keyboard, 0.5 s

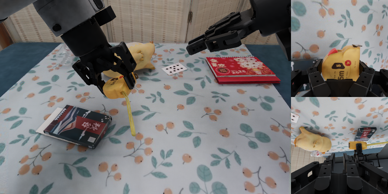R 108 155 340, -77 57 27, -35 -2 -94, 19. L -69 250 317, 42 90 -10, 88 -43 -21, 66. Camera 357, -1 66 75, 100 1 0

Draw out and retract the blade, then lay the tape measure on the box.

L> a59 f8 s20 i3 j13 x39
